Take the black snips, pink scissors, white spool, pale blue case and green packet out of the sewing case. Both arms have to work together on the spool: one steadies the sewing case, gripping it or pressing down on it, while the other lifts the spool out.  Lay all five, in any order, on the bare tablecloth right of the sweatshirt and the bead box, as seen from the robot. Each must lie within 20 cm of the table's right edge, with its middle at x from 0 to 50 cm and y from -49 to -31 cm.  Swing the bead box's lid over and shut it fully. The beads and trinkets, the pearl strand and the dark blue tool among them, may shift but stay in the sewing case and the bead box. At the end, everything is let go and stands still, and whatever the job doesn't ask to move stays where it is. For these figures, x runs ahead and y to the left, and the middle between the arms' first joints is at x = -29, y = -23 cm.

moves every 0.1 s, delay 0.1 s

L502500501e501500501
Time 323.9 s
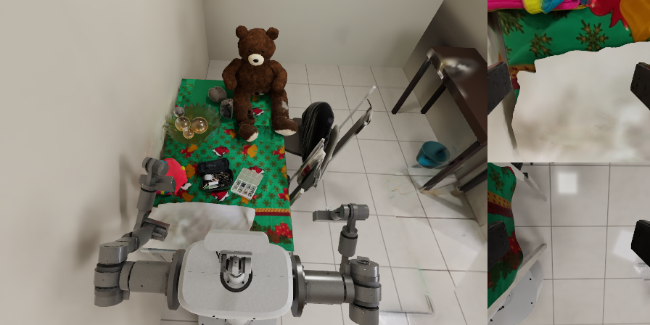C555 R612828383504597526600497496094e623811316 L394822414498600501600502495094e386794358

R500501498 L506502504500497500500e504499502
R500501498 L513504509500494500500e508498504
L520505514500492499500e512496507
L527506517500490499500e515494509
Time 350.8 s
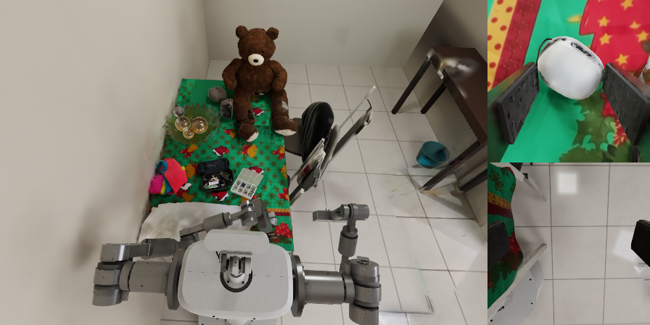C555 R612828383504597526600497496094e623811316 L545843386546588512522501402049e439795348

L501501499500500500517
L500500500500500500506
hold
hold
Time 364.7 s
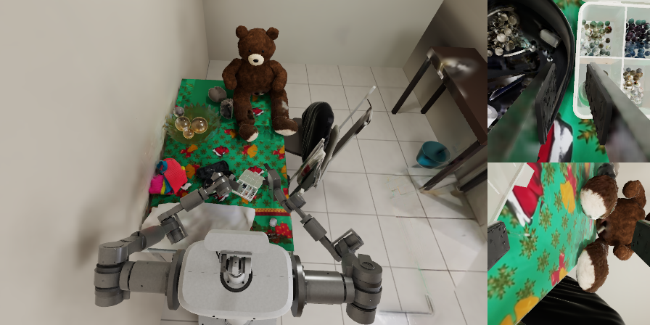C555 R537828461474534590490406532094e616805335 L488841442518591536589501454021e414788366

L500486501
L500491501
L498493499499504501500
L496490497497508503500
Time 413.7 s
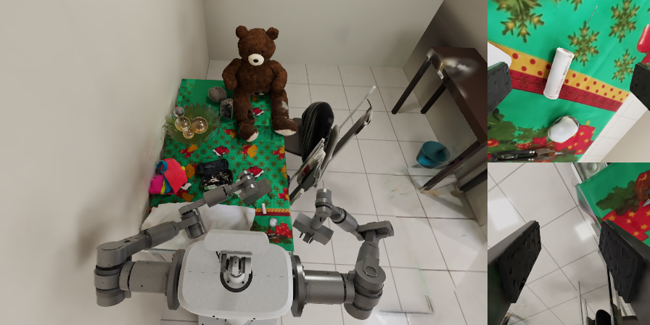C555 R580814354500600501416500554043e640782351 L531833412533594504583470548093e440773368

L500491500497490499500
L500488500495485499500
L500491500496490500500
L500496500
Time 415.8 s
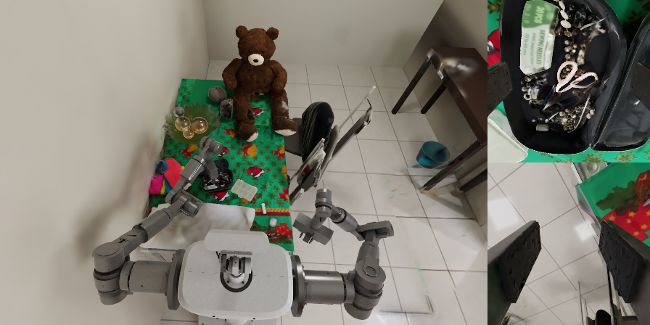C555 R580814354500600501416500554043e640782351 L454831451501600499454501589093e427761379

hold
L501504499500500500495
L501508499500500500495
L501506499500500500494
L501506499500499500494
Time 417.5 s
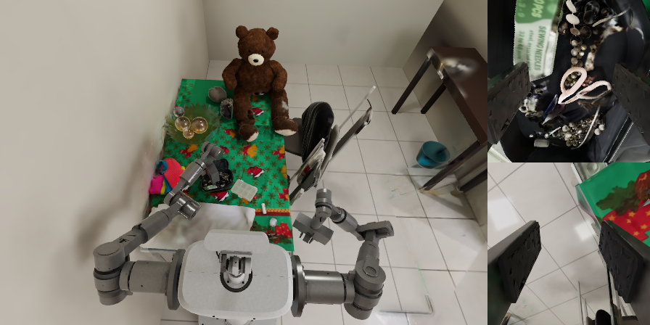C555 R580814354500600501416500554043e640782351 L455839450501600499453501588062e425764379

L500502500500500500494
L501502500500500500494
L501502499500500500494
L500502500500500500494
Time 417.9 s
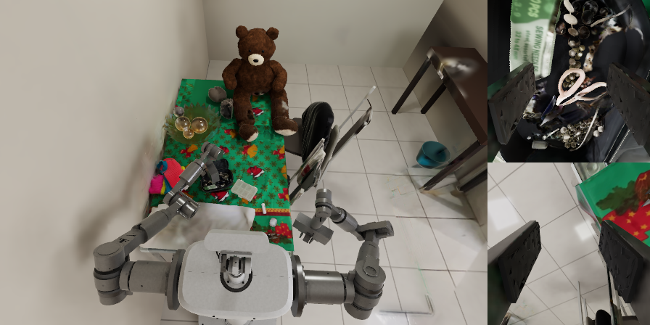C555 R580814354500600501416500554043e640782351 L455840450501600499453501588052e424764379

L500503500500500500494
L500502500500500500494
L500502499500500500494
L501503499500500500494
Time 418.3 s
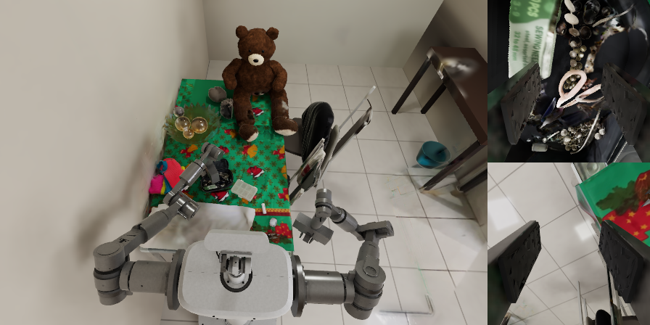C555 R580814354500600501416500554043e640782351 L455840450501600499453501588045e424764379

L501503499500500500494
L500502500500500500494
L500501500500500500494e495499502
Le495499502
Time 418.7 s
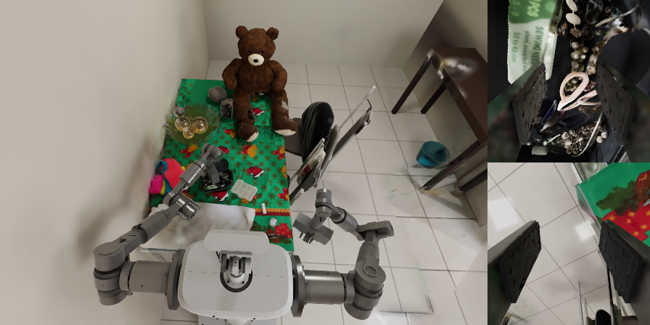C555 R580814354500600501416500554043e640782351 L455842449501600499453501588035e424765379

hold
hold
hold
hold
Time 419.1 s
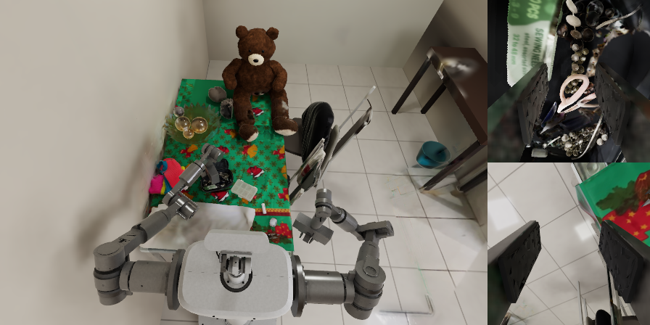C555 R580814354500600501416500554043e640782351 L455842450501600499453501588034e423765379

L501503501
L502505501
L501504501
L501503501
L500502500500500500495
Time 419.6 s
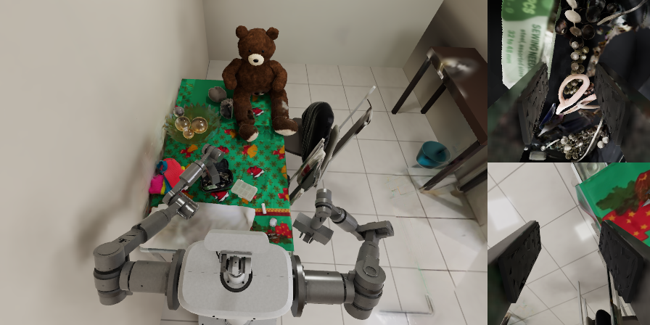C555 R580814354500600501416500554043e640782351 L455843450501600499453501588034e424764379

L500501500500500500495
L500500500500500500494
L500500500500500500494
L500500500500500500494
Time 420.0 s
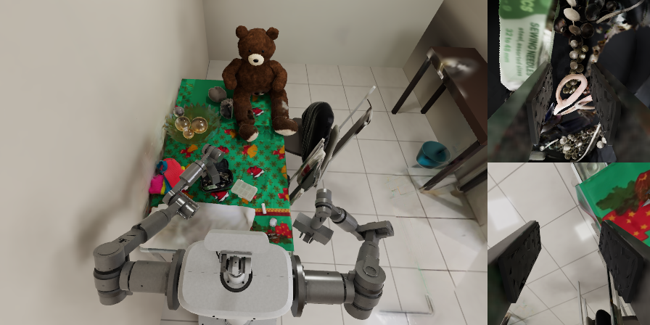C555 R580814354500600501416500554043e640782351 L456843450501600499453501588026e424764380

L500500500500500500494
L500500500500500500494
L500500500500500500494
L500500500500500500494
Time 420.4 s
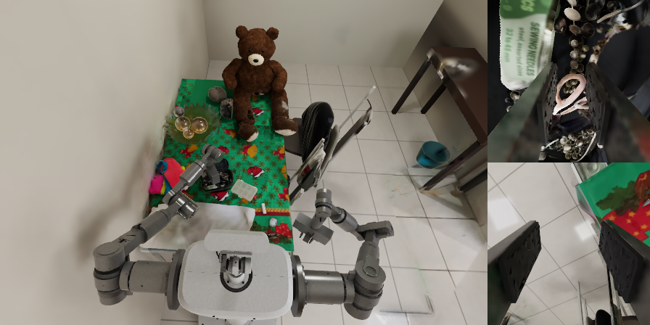C555 R580814354500600501416500554043e640782351 L456843450501600499453501588020e424764380

L500500500500500500495
L500500500500500500495
L500497500500500500507
L500494500
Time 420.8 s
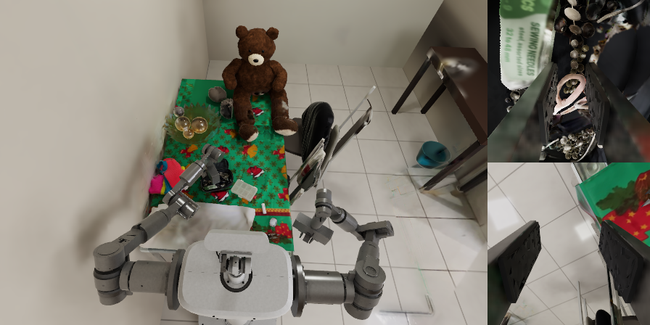C555 R580814354500600501416500554043e640782351 L456843450501600499453501588020e424764380

L500489500
L500487500
L500486500
L500486500
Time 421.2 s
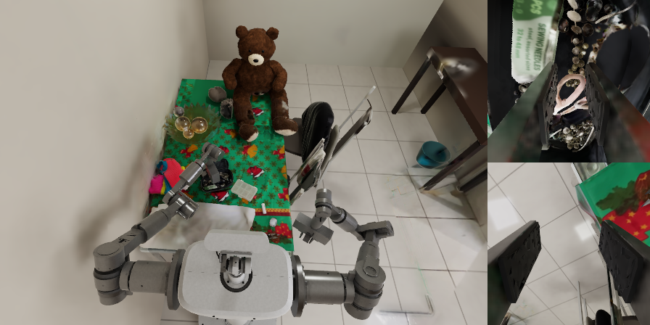C555 R580814354500600501416500554043e640782351 L456839450501600499453501588020e424764380

L500490500
L500490500500508500500
L499488500500516500500
L499487501500519500500
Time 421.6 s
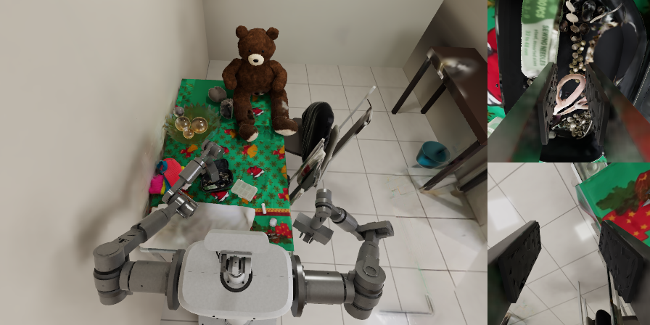C555 R580814354500600501416500554043e640782351 L456834450501600499461501592020e423762381

L500487501500519500500e487492507
L500487500500518500500e486491508
L498487500500519500500
L499487501500519500500
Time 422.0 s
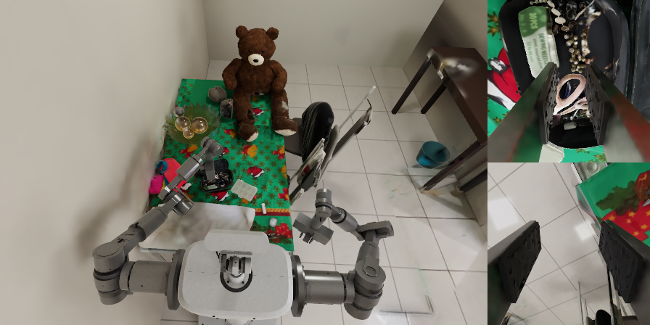C555 R580814354500600501416500554043e640782351 L456829450501600499489502599020e419759383

L500487501500518500500
L500492501501510500500
L499498500
Le496498502
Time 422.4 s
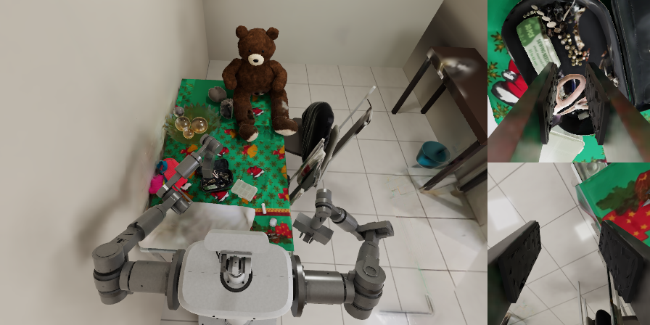C555 R580814354500600501416500554043e640782351 L456825450501600499509501600020e417757384

Le497496502
hold
hold
hold
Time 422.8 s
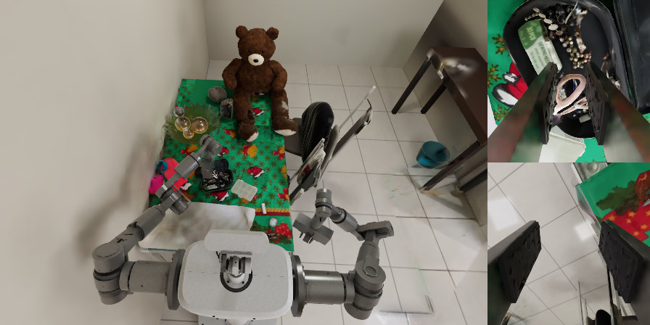C555 R580814354500600501416500554043e640782351 L455825450500600499509501600020e416758384

hold
L509502497500503501500e504501499
L535509486503509501500e513512493
L569517469506517499500e523527484
L597522447507523497500e531536476
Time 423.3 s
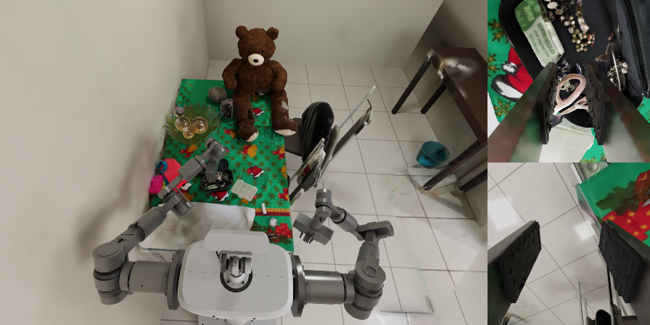C555 R580814354500600501416500554043e640782351 L465827446500600503518497598020e420761382

L615517425507526494500e537537470
L618509408506527491500e538536466
L607501403504526489500e534531466
L584494414503521489500e527523471
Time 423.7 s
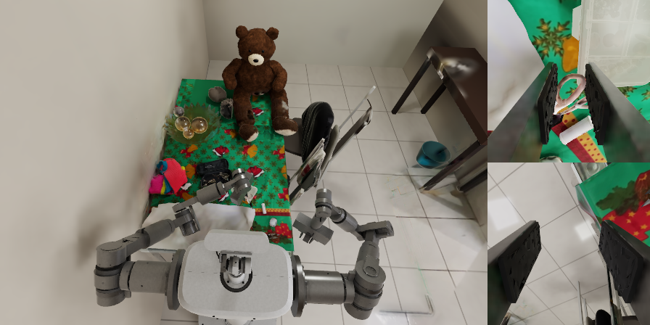C555 R580814354500600501416500554043e640782351 L516832406516598510556483581020e434776369

L550493443501512492500e516514482
L518498477500504497500e506505493
L503501495
hold
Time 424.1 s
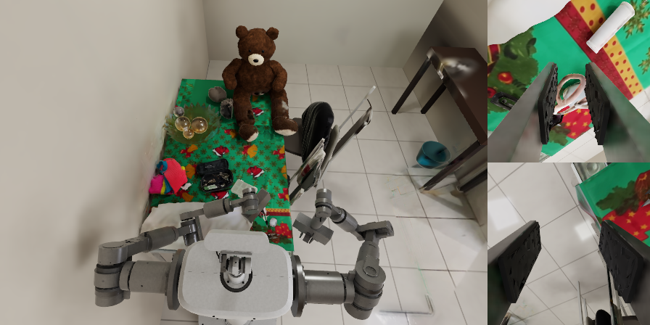C555 R580814354500600501416500554043e640782351 L528830392524597509563478575020e440780363

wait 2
L500506500
L500511500
L499513500
L500514500e503512487
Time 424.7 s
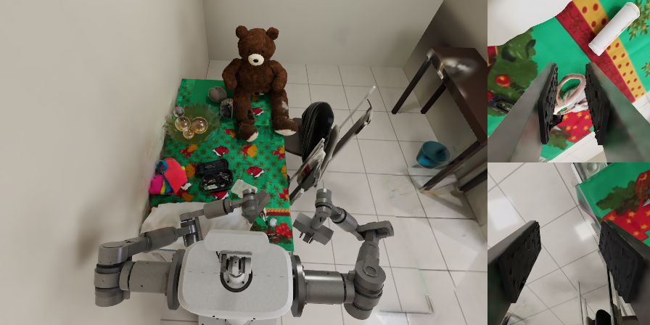C555 R580814354500600501416500554043e640782351 L528834392524597509562478575020e440782361

L500514499e505513485
L501514498
L500514499
L500514500
